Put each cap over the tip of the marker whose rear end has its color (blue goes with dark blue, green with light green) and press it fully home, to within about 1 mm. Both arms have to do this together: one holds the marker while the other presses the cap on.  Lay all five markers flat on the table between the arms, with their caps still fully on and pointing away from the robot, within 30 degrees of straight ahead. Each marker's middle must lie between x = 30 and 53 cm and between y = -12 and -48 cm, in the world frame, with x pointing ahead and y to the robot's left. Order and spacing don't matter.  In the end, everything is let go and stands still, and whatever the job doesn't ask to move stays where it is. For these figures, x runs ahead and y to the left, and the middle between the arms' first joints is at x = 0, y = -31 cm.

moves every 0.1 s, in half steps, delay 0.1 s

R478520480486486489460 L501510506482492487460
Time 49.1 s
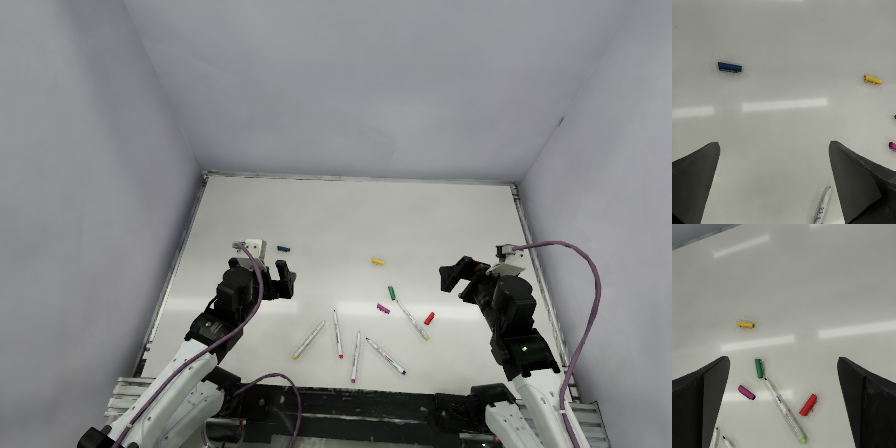C556 R573691343492535593593535494088 L461703349527540587595476481087

R459540460474472480460 L502518512463482476460
R417562440464446469462 L495530539442466467463
R390570431460430462488 L488524565434452460489
R375578428463418459493 L486524577433442458493
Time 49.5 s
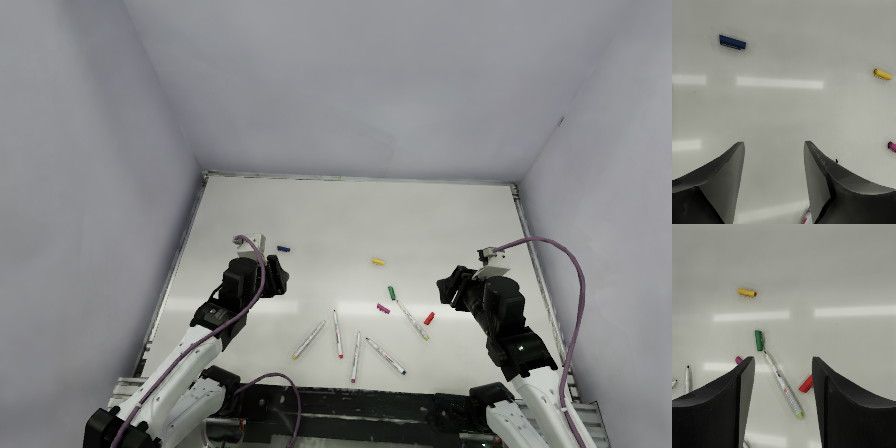C556 R562699336478551583596526510039 L460710353521559578594466500039

R372588427465414455500 L485530575433438458500
R376594429470414455500 L487532565435436462500
R376594431474414455500 L487528565438434462500
R383600430475420457500 L486532564439432469500
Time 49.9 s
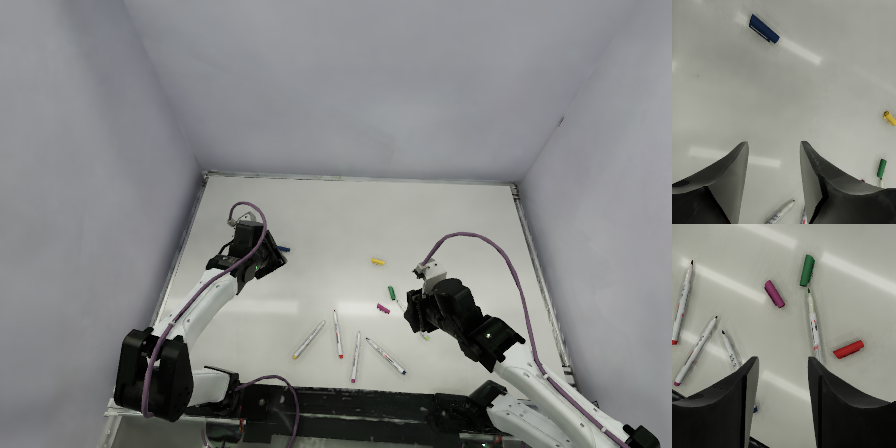C556 R541718323461575553586510549039 L457718366511580558581459541039

R387604430476424458500 L486538559439432473500
R408582453485442472500 L485540553442432478500
R426562475493458483500 L485540549443432482500
R453524497502476499500 L482540543445434486500
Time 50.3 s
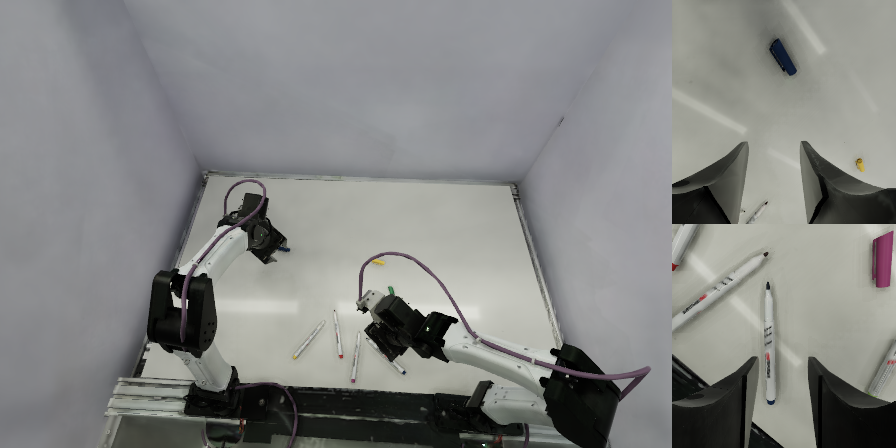C556 R529737310467591526566502575039 L456725377505593536560468574039

R465496511505488506500 L482540543447436489500
R473482514507492510500 L483540549457444491500
R476482510506494508500 L484542556463450494500
R480484508505496506500 L486538539471460497500
